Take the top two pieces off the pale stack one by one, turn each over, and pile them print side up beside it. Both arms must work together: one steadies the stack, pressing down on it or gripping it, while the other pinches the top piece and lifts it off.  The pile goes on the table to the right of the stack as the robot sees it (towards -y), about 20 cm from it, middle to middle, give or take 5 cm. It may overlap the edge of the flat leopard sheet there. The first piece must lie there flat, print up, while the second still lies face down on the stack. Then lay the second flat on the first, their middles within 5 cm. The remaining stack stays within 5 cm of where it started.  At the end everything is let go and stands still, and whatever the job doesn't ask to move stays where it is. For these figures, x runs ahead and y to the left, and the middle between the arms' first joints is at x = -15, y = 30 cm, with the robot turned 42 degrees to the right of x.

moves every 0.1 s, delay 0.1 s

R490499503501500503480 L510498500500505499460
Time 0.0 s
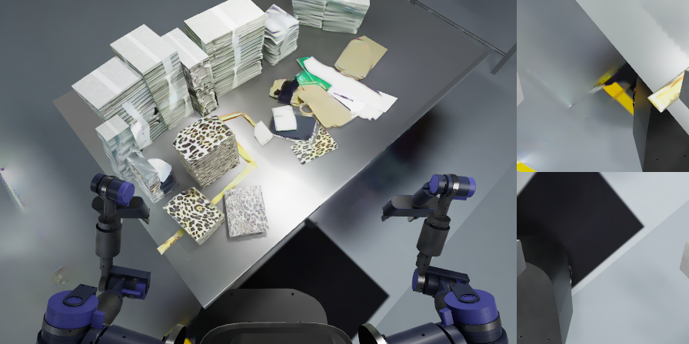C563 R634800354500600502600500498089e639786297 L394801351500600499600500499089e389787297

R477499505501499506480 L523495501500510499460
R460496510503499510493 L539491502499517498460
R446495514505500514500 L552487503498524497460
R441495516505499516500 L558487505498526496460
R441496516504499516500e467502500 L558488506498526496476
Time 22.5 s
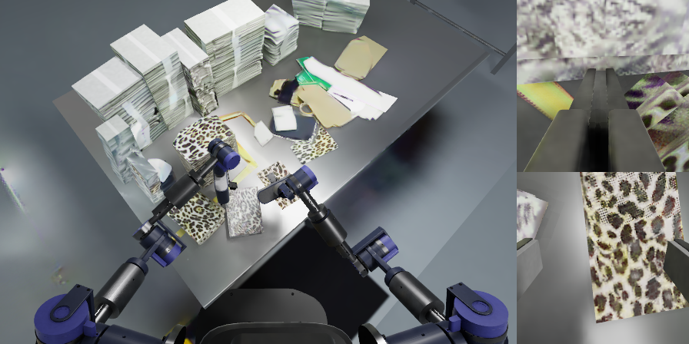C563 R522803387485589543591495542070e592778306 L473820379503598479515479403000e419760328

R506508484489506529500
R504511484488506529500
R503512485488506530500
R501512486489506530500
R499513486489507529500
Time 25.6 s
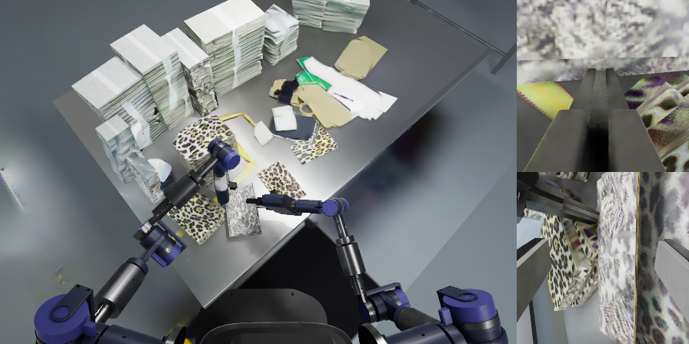C563 R500806372422557526561579508049e596792278 L473820379503598479515479403000e419760328

R495504501504500478477
R497505500504500479481
R502503501504500478467
R506500501504499477472e490484533
R504498502503499486490e497490523
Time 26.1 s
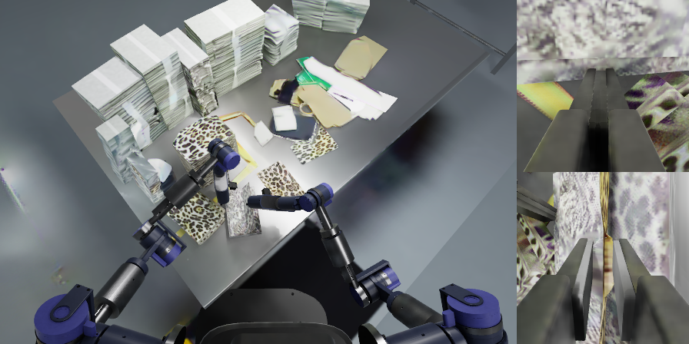C563 R500808372451582530587547512010e590787289 L473820379503598479515479403000e419760328

R500498502501500496490
R501501500500500500490
hold
hold
hold
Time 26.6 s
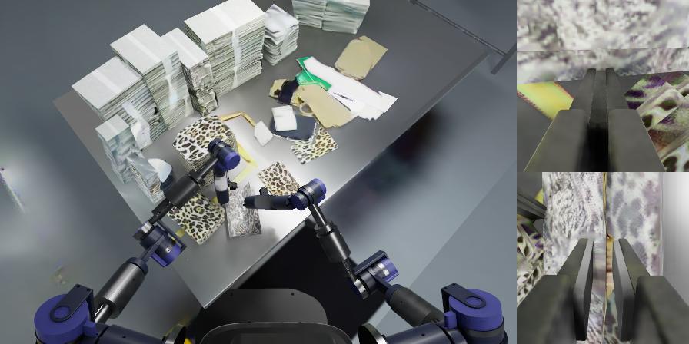C563 R500808372454583531589544513010e588783295 L473820379503598479515479403000e419760328

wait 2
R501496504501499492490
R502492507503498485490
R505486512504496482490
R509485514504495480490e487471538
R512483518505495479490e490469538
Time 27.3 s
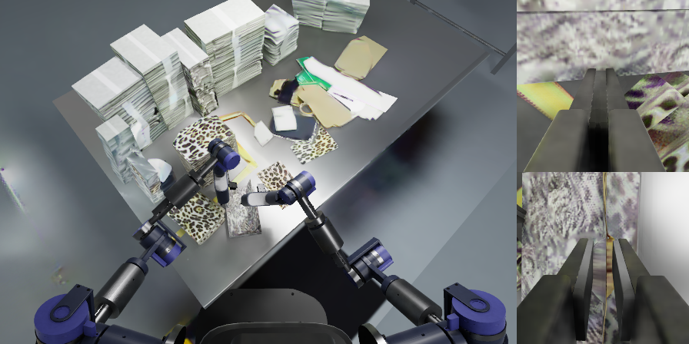C563 R503805376472590533596523518010e584777303 L473820379503598479515479403000e419760328

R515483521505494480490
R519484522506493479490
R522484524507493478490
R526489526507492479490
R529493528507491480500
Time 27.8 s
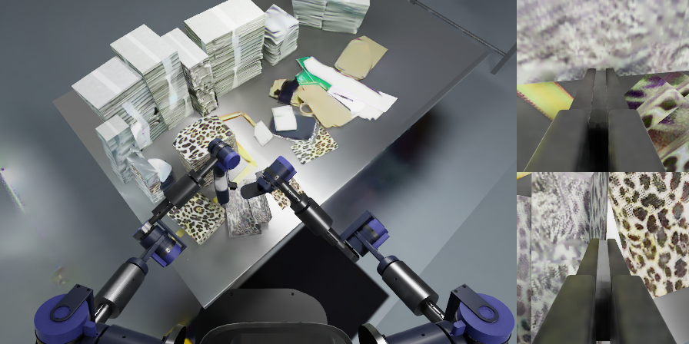C563 R512797387503591541594483531000e580763318 L473820379503598479515479403000e419760328

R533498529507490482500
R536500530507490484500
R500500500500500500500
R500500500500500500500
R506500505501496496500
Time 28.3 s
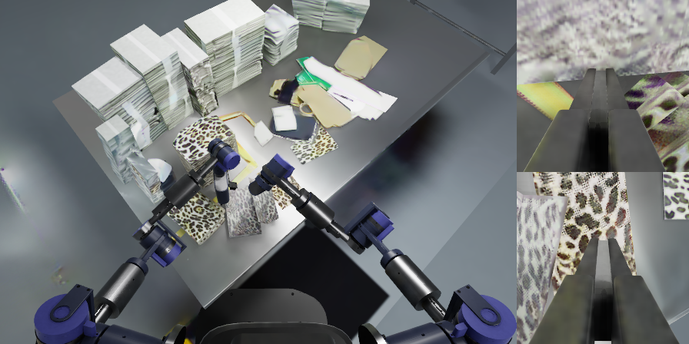C563 R522796396516585550583461540000e583760323 L473820379503598479515479403000e419760328

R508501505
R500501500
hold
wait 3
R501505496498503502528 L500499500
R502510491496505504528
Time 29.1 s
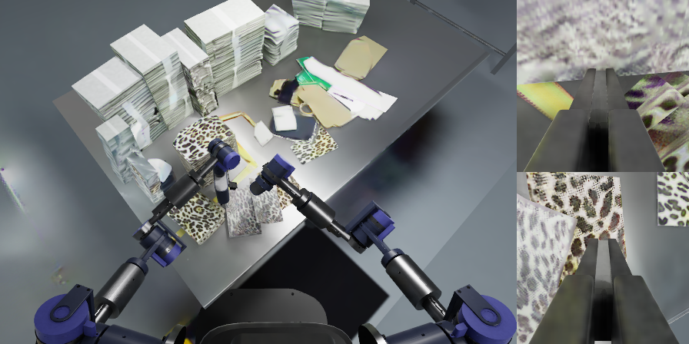C563 R525797397518585550582459539006e584760323 L473820379503598479515479403000e419760328

R504520485492508507515
R505528480489512509500
R505533480488513509500e498515484
R505534482489512509500e499515483
R503531486490511509500
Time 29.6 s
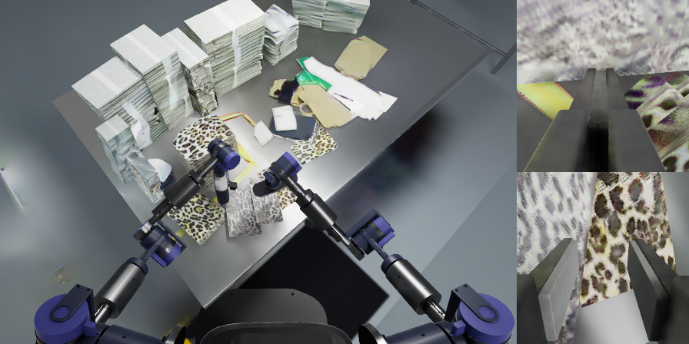C563 R527809389514594532593477528028e584765319 L473820379503598479515479403000e419760328

R502526491492509507500
R501519495494507505500
R500514498495505504500
R500507500498502502500
R500502500
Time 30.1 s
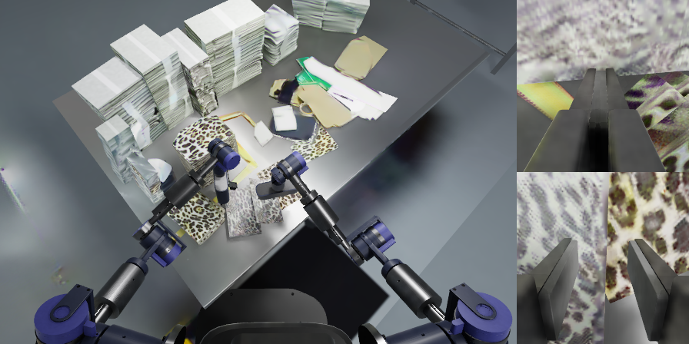C563 R527820385507598519598490518028e584768316 L473820379503598480515479403000e419760328

hold
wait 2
R500505503
R501510506
R501510504
R500507501
